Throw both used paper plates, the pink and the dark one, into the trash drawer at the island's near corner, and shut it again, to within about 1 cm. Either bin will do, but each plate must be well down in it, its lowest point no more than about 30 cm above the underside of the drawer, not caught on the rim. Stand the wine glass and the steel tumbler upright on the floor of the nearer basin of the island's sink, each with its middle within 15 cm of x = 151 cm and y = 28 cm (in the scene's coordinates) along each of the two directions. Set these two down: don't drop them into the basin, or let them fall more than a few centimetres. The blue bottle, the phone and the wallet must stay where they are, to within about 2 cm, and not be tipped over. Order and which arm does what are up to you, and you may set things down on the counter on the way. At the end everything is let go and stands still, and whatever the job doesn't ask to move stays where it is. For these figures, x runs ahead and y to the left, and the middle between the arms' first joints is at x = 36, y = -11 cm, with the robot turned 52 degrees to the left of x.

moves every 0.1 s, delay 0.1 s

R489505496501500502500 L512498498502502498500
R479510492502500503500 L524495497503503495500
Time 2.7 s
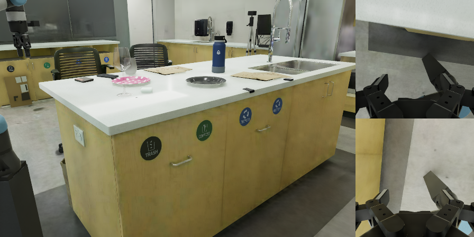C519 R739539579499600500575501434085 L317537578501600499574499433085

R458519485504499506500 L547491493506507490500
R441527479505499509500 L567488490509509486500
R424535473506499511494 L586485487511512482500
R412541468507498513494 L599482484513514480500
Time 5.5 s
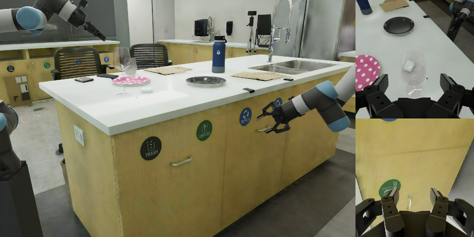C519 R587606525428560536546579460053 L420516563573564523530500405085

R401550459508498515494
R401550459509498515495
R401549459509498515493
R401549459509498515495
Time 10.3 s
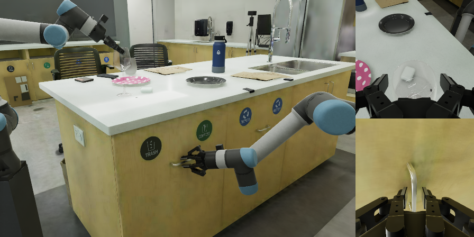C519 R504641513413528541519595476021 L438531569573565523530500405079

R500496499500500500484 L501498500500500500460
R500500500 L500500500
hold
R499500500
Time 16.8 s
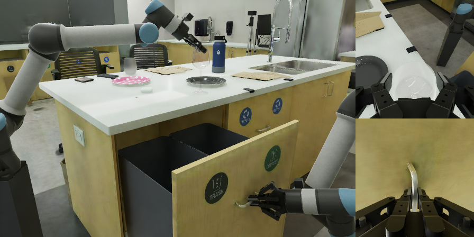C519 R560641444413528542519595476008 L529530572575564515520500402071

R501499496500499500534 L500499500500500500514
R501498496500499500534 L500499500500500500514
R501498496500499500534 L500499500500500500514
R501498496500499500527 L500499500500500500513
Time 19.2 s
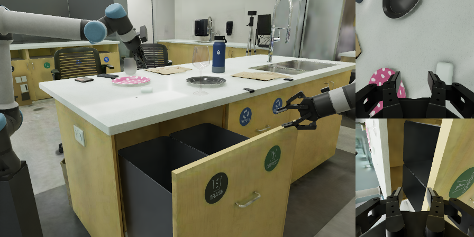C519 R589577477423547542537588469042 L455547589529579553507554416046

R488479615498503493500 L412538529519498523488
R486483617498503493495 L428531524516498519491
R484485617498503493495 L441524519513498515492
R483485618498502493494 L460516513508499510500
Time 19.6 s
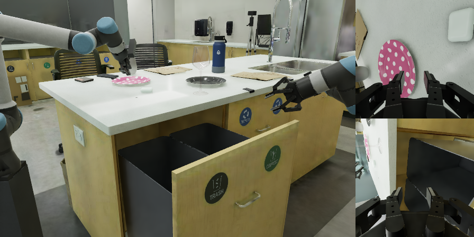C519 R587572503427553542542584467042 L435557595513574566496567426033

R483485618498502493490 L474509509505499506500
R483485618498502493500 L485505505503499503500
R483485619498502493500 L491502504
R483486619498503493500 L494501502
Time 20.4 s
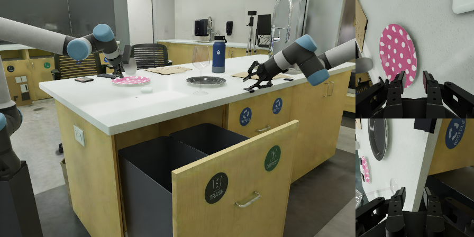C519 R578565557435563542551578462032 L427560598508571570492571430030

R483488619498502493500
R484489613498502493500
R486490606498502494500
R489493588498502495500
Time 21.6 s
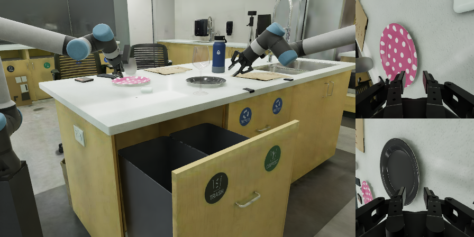C519 R570559604443570542557571458032 L427560598508571570493571430030

R501502504
R501501502
hold
hold
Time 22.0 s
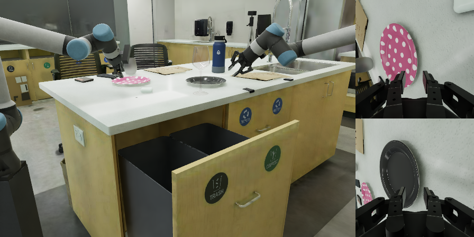C519 R570560605443571542557571458032 L427560598508571570493571430030

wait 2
R495508502 L500508508
R490516505 L501516515
R483526508 L501526524
R478533511 L501533531
R478533510 L501535531
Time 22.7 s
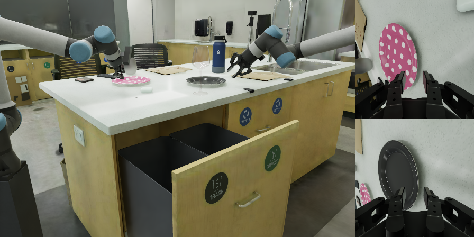C519 R569563607443571542557571458032 L427562601508571570493571430030

R480531509 L500534530
R484526506 L500529523
R488521504 L499525517
R491518502 L499521511
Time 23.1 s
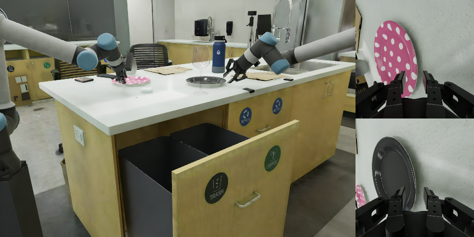C519 R564571610443571542557571458032 L428570608508570571493571430030

R494515501 L499519508
R495511500 L498514505
R496507499 L498510503
R497505498 L498506502
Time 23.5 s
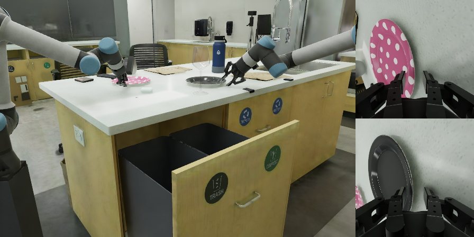C519 R563574610443571542557571458032 L428574610508570571493571430030

R498504498 L498504501
R498503498 L498503501
R498503498 L498502501
R499503498 L498501500
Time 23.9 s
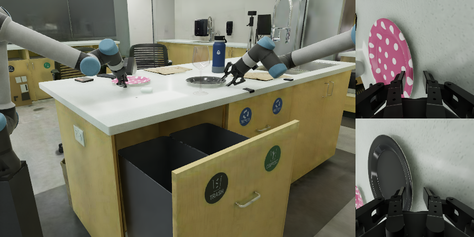C519 R563575611443570542557571458032 L428575610508571570493571430030

R499502498 L499501500
R499502498
R499501498
R499501498
R499499500 L500498501
R499497501 L501498502
R494497505 L501498508
R489497508 L502498514
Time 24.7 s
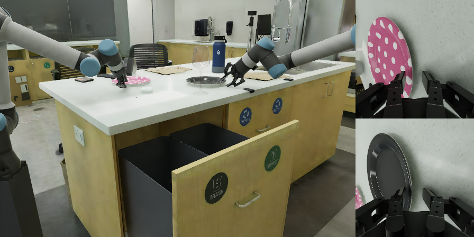C519 R562575610443571542557571458032 L428576610507571570493571430030

R485497511 L502498519
R482497513 L503498522
R484498511 L503498519
R488498509 L503498515
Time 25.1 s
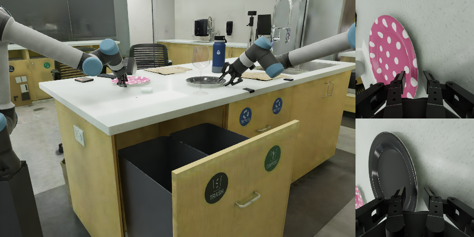C519 R559575612443571542557571458032 L428576614507571570492571430030

R492498506500500500468 L502498510500501500470
R495498504500500500468 L502498506500501500470
R498498503500500500468 L502498503500501500470
R499498502 L502498502
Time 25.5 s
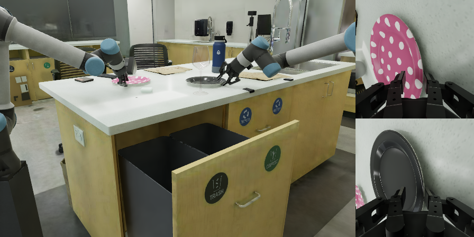C519 R557575614443571542557571458027 L428575617507571570492571430024

R500498502500500500478 L502498501500500500483
R500498501500500500488 L502498501500500500488
R500498501500500500488 L502498500500500500488
R500499501500500500488 L501499500500500500488
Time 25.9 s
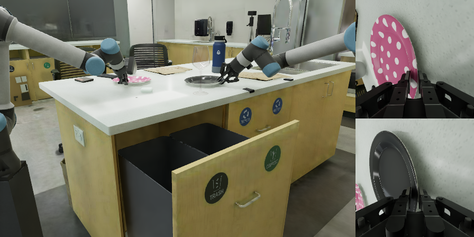C519 R556574614443571542557571458012 L428575617508571570492571430013

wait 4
R499489501 L500489498
R498477503 L500477497
R495455505 L499456494
R493435506 L499437492
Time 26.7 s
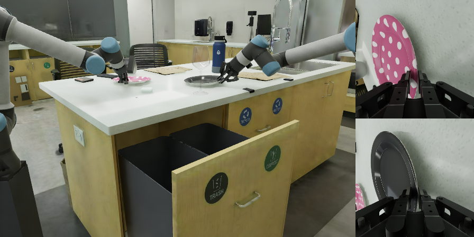C519 R556572614443571542557570458011 L428573617507571570492571430012

R491418507 L499421490
R490407508501500500490 L499410488
R494401506500500501492 L499404488500500499491
R498397505500501501493 L498401487500500499492
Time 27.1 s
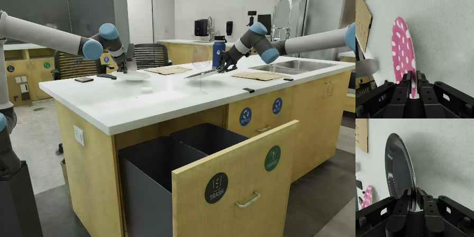C519 R554556616443571541557570458008 L428557615507571570491570429007

R521406496497502501493 L499401484500500499494
R543415489494504502493 L500401481499500499495
R567438476490507502493 L508410465495501499495
R585457465487509503493 L516418451492502500495
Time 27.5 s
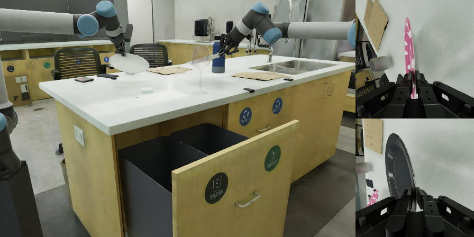C519 R557535616444572540557569455008 L428534612507571570492570429005

R585475445482512504493 L526441431487503500495
R581486428477515504493 L535460416483504500495
R563493411473517505493 L541479405480505500495
R548496399470519505493 L545492399479505500495
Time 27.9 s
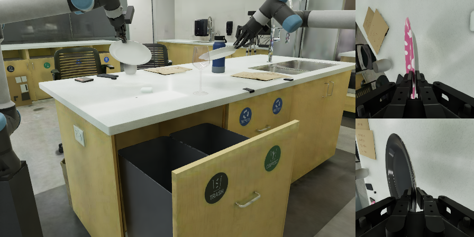C519 R576528605445576535550563441008 L434519597509578562490563423005

R535498390468520505493 L547499396478506500495
R526499385467521505493 L548503395477506500495
R521499382466521505493 L548504394477506500495
R519499381466521505493 L549505394477506501495
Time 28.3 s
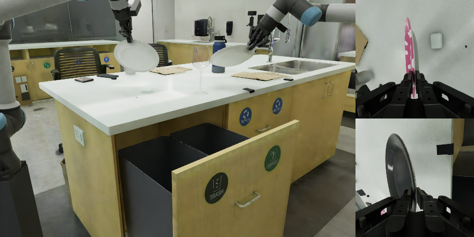C519 R585528581447582523537546419008 L446518573511588547486548413005

R518499380466521506493 L549505393477506501495
R517499380466521506493 L549505393477505501495
R514499380466521506493 L549505393477505501495
R511499380466521505493 L549505393477505501495
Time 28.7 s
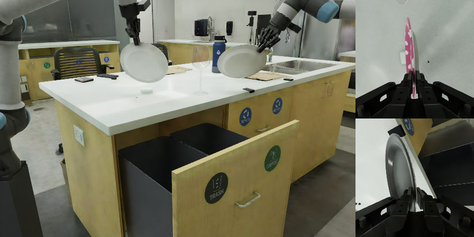C519 R589528553446584508519522404008 L457519548512595528482530406005

R495499383468520505493 L549505393477506500495
R479498387469519504493 L549505393477506500495
R455501399473516504493 L550505393477506500495
R437503410477513504493 L550505393477506500495
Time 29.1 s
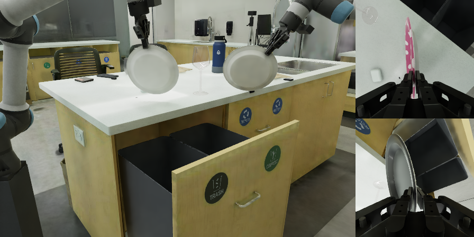C519 R588528525443582495502495400008 L469521523513599509477512403005

R432519427482510503493 L550505393477506501495
R433534440486508503493 L549505394476506501495
R449553457491506502493 L549510395477506501495
R464568471494504501493 L548515396477506501495
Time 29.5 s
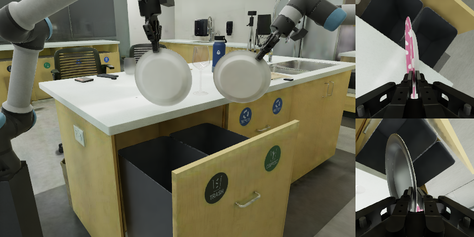C519 R573533507440579487493479403008 L481522498512599489473493404005

R479579482497502501493 L543530407480505500495
R489585490 L538543417482504500495
R496589494 L528559437486503500495
R499590497 L520571454490502500495
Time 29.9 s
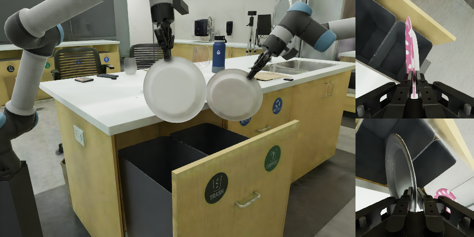C519 R566550502439578486491475404008 L492529475511595472469476408005

R501589497 L512580471494502500495
R501588498 L507586483496501500495
R501577498 L502587490
R501565498 L500588495
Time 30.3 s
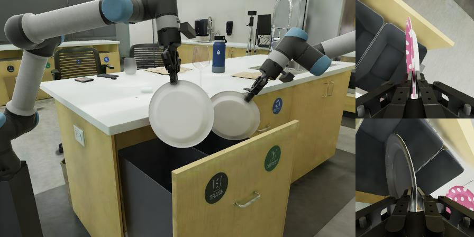C519 R566572502439578486491475404008 L496547467510593465468470410005

R501545498 L499586497
R501528498 L498584498
R501515498 L498572499
R501508498 L498562499
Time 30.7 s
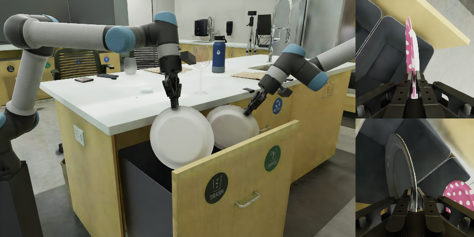C519 R566584501439578485491475404008 L497568466510593464468469411005

R501503498 L498544499
L499528499
R501498499 L499516499
R500497500 L499508499
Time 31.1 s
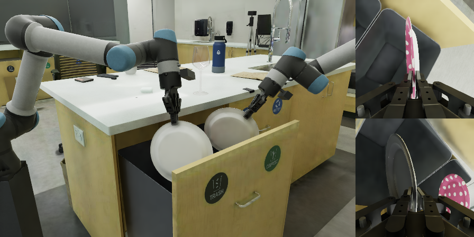C519 R566586501439578486491475404008 L496580466510593464467469411005

R500497500 L500505499
R500497501 L500503498
R500496501 L500502498
R500496501
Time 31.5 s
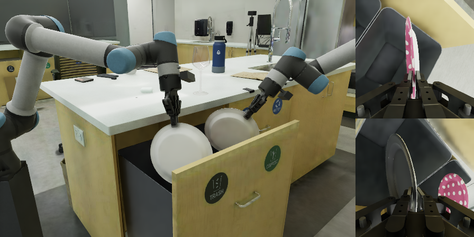C519 R566586501439578486490475404008 L496581466510593464467469411005

R499497501
R499498501
hold
hold
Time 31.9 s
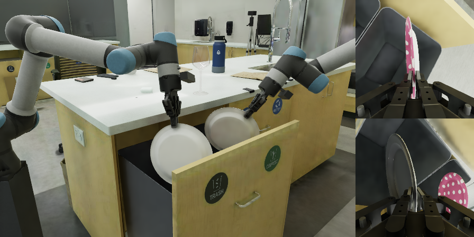C519 R566586501439578486491475404008 L496581465510593464467469411005

hold
R500500500500500500533 L500499501501500500535
R500500500500500500533 L500499501501500500535
R500500500500500500533 L500499501500500500535
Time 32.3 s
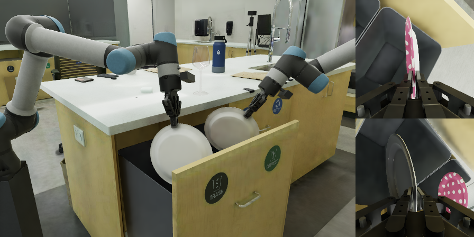C519 R566585501439578486491475404008 L496582465510593464467469411005

R500500500500500500533 L500498500500500500535
R500500500500500500526 L500498500500500500524
R500500500500500500510 L500498500500500500509
hold
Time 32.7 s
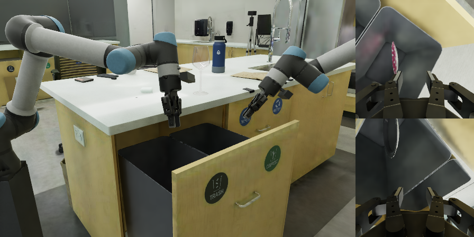C519 R566585501439578486491475404040 L496582466510593465467470411040

hold
hold
hold
hold
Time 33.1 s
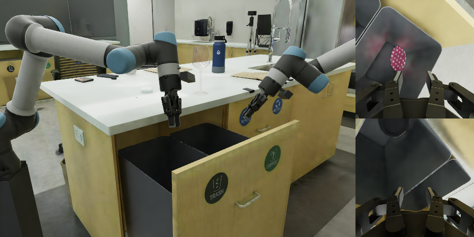C519 R566585501439578486491475404040 L496581466510593465467470411040

hold
hold
hold
hold
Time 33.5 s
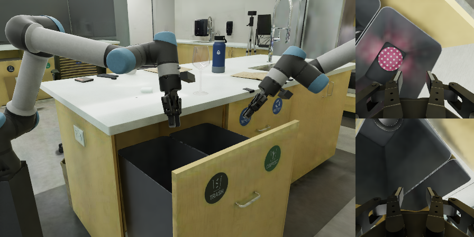C519 R566585501439578486491475404040 L496581466510593465467470411040

hold
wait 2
R505495495504498500500 L500488500
R510490490508495501500 L500476500
R519482480515490501487 L498454507500499499500
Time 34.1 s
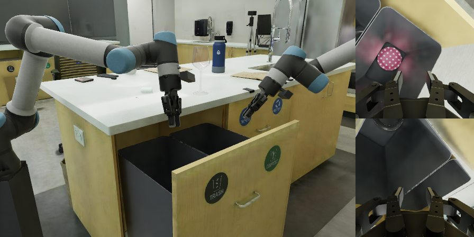C519 R566585501439578486491476403040 L496581466510593465467470411040

R526476471521486502487 L496435513501497499500
R536474457527481502477 L488432536503493497500
R543473447533478503477 L480434558504488496500
R550480434536475503479 L472449580506484495506
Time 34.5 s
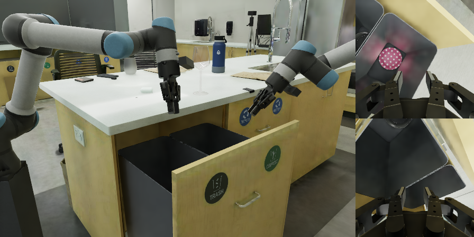C519 R571579495438578492501491400029 L495568469512593466469471410040

R554487425539474503484 L467464595507481494506
R556499418540473503483 L463478604508479494509
R557509413541473503487 L461486608508478494509
R551522419540473503487 L460491611508477493506
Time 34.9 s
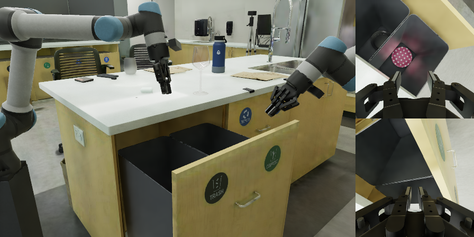C519 R583575478437577503522522405012 L488557489521594473481477405045

R545532425540473503489 L459493612509477493505
R532545440538474503493 L459494612509477493505
R522556452537475503500 L459494612509477493505
R510569466536475503500 L459494612508477493506
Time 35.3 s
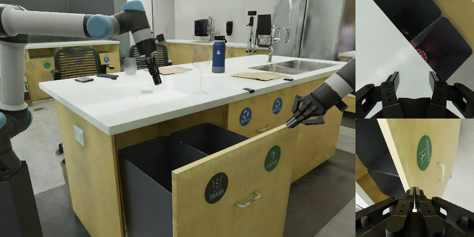C519 R593582460432572514540552425002 L479555516530594485498485401051

R501578476536476503500 L459494612508477493505
R495584483536476503500 L459494613508477493506
R492587488535477503499 L458494613508477494505
R489581496531479502499 L458494613509477494505
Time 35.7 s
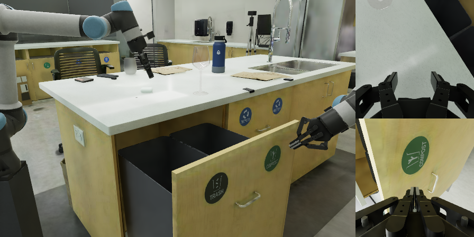C519 R593598453426565520551572453001 L469553542538593498516491402056

R486575502527482502499 L458494613509477494505
R482560514519487501499 L458494612509477493506
R478547522513492500499 L458494612508477493505
R479532525507496500499 L457494612508477493506
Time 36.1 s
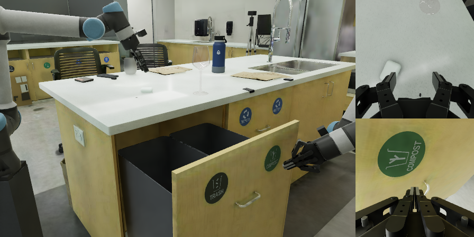C519 R590615454422558522554581478001 L460551569542590512534497406061

R480522525504498499499 L457494613508477493506
R483514522 L457495613508477493506
R486509519 L457496613508477494505
R488506516 L458496613508477494506
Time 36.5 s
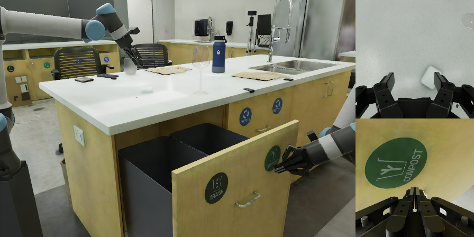C519 R585621459421557523555582484001 L450549596544586526551500414066

R489505515 L458495613509477494505
R489504514 L458495613509477493505
R489504514 L458494613509477493505
R488504516 L458494613508477493506
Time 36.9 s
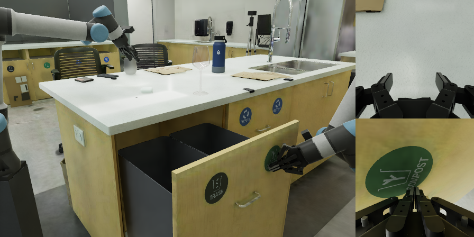C519 R582621463421557523555582484001 L440547622542581541566503425071

R487503518 L458494613508477493505
R483503522 L458495613508477493506
R480503526 L458495613508477493506
R474503534 L457495613508477493506
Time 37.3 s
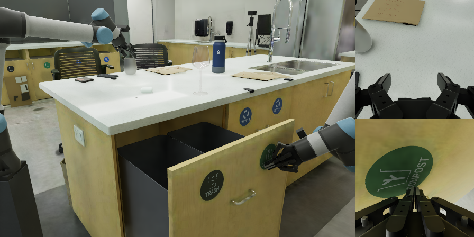C519 R578621467421557523555582484001 L431545649538575554579503439077

R469503540 L457495613508477493505
R462503549 L459496607508479494505
R457504556 L462497600507480494505
R453504561 L468498583506483495500
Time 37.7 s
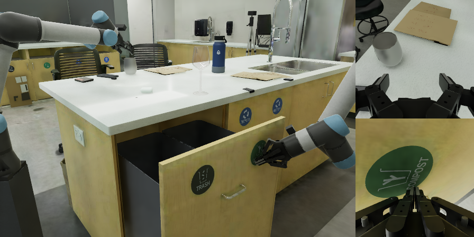C519 R571621476421557523555582484001 L421542675532569565589502455082

R451504564 L474499567505486496500
R450504565 L482501545503491498500
R450504566 L488502528502494499500
R450504566 L493503516501497499500
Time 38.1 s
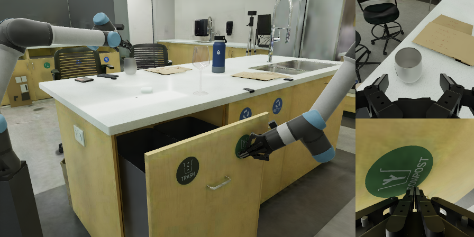C519 R560621490421557523555582484001 L414541692526565572594500466085

R450504566 L496504509
R450504566 L498504506
R450504566 L499504504
R451504564 L499504503
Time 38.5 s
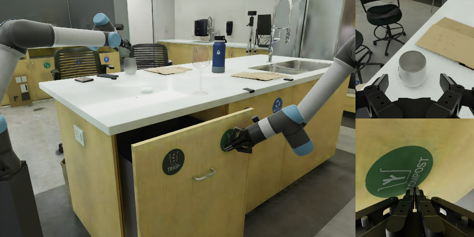C519 R547621506421557523555582484001 L413541694525564573595500468085

R453504561 L499503502
R459504555 L500502500
R464504548
R471505540
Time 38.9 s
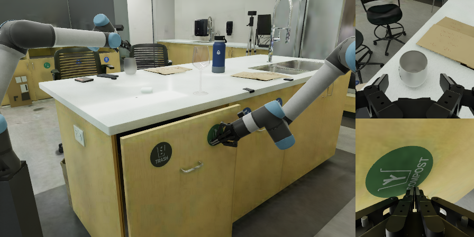C519 R536621520421557523555582484001 L413542695525564573595500468085

R476505533
R480505526
R484505522
R489506515
